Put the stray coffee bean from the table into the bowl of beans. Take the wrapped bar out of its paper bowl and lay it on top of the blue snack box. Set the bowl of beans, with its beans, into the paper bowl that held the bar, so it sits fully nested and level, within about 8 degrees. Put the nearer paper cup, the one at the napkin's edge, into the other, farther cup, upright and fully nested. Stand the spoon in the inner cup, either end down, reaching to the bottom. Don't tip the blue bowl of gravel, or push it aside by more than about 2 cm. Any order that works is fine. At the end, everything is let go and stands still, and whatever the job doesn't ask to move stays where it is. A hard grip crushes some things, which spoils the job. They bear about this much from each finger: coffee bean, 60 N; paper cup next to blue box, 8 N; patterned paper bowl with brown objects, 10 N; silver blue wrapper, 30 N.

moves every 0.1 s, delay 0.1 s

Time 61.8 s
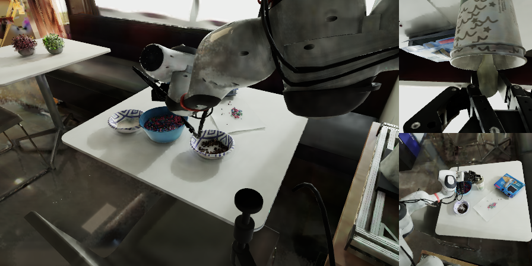C534 R486595479517552584402500520032e545522339

R500499500500500499515
R500499500500500499515
R500499500500500499507
R498492493
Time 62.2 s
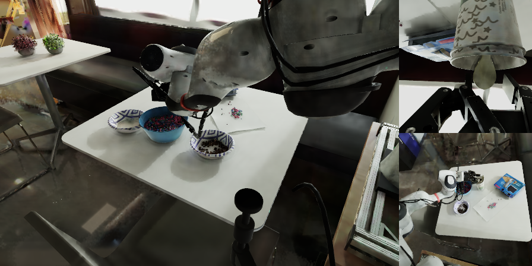C534 R486594479517552584402500520047e545521338

R497484486
R495469470499500498500e504470477
R496456457498500497500e508459466
R501446443492500491482
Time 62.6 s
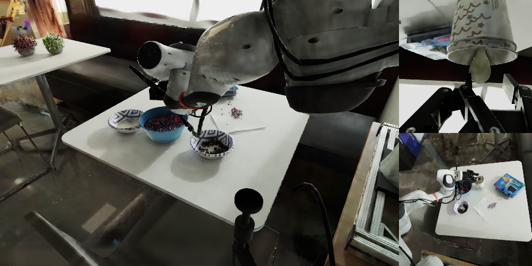C534 R483589475515552584401501517047e546516335

R507442434486500486482
R511460427480498480486
R514478424476497477500
R515505423473497475500
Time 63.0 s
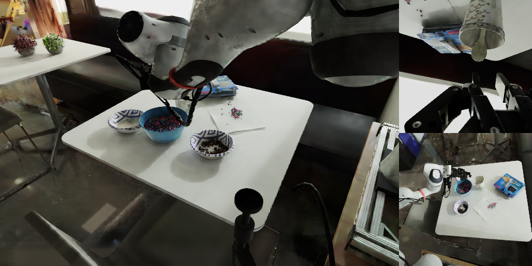C534 R482575455522560577403519513029e549500327

R514524423473496474500
R511538426474496474500
R508544429475495474500
R506548434477495475500
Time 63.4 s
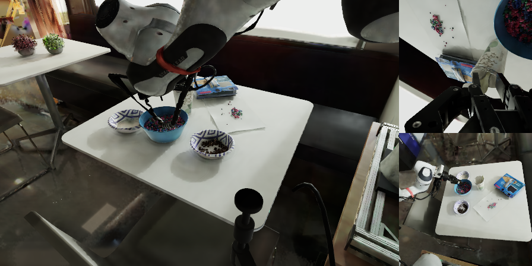C534 R486584431535572559411545498029e552491326

R505550438477496475500
R505551441478496476500
R504553442478497475500
R507555450480497477500
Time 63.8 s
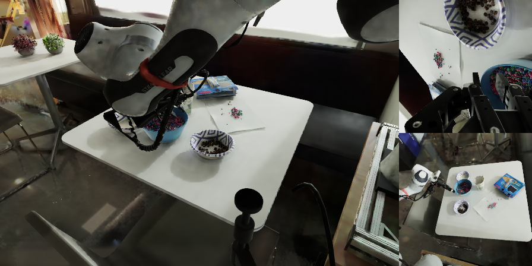C534 R487598410549575544424562479029e550494330

R510559457483497478500
R515555477489498484500
R519550491493500489500
R517537499497501492500
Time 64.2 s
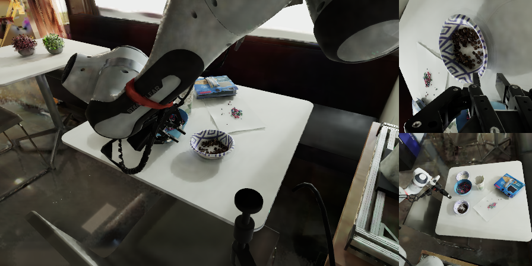C534 R489610400558573536435568466029e547501335

R513525500498502495500
R508517499499503496500
R506514498499503497500
R506513497499503497500
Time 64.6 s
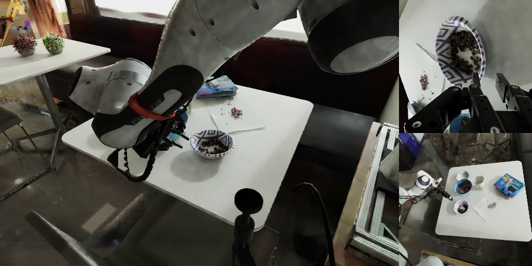C534 R490613400560572536437569465029e546505336

R508514497499503497500
R507513499500502497500
R505510502
R502505503
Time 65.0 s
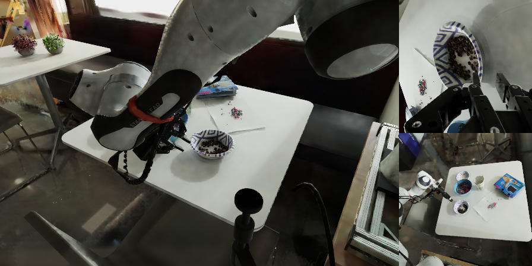C534 R492616399562571533438570466029e546507336

R500500503
R499497502
R499496500
R500497499
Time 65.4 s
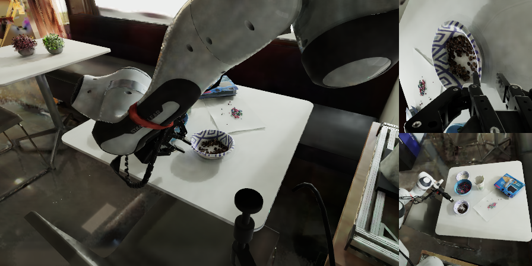C534 R492617400562570534438571466029e545509336

R501498499
R502499499
R502499499
R502499499
R502499499
R502499499
R508505501
R514512503
R519518507
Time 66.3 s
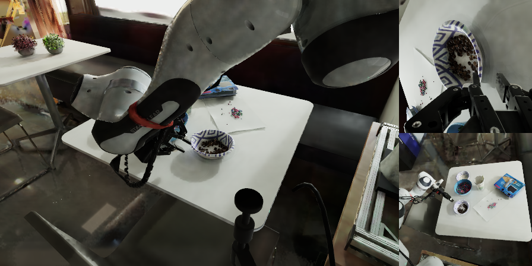C534 R493617400563570534439572467029e545509336

R519523510
R517523510500500502487
R514522509500499502487
R511520507500499502491
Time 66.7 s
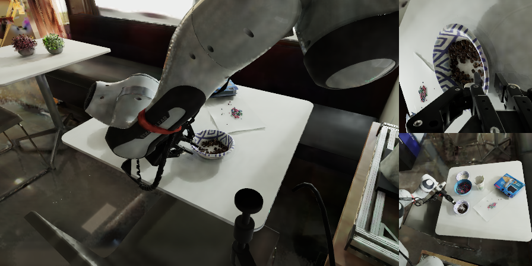C534 R499622403564569533439572467015e546509335

R508519506
R504515503
R501512501
R499510500500498502493
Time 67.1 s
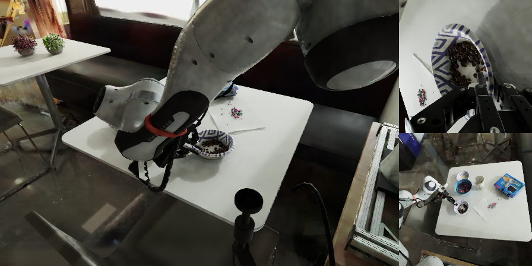C534 R502624404564569533439572468016e546509335

R497509500500498502493
R497508500500499502495
R497508500
R498508500
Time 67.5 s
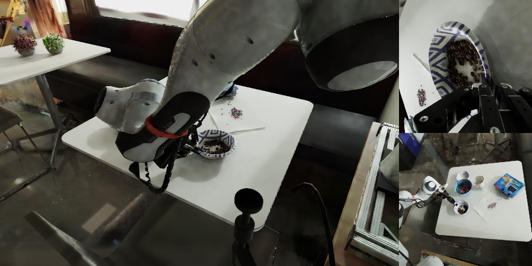C534 R502625404564569533439572467008e546509334

R499507500
R499499500
R499491501
R499480500
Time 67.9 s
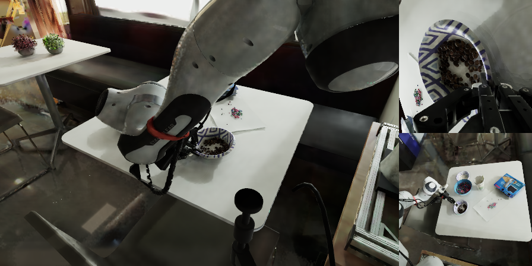C534 R502626404563570534439571467008e546509334

R499471500
R500467500
R502466499
R504472499
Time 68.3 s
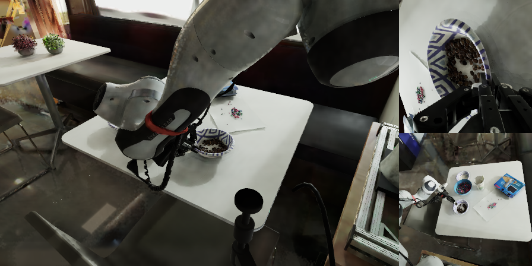C534 R500622404562571534437570467008e546507334

R506478499
R507483500
R507485501
R506486501
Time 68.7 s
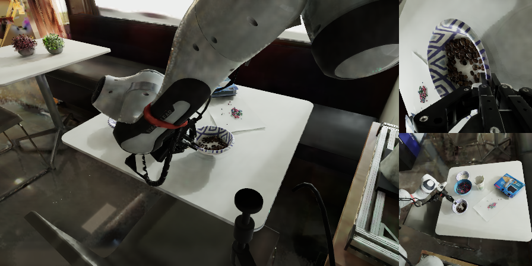C534 R500620404561572533437570467008e547505333

R505486501
R504486501
R504489500
R503493500
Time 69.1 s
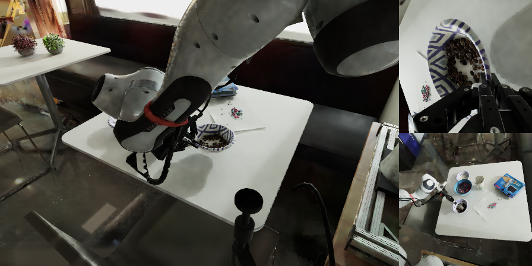C534 R501618404562571534438571467008e547503333

R502497500
hold
hold
hold
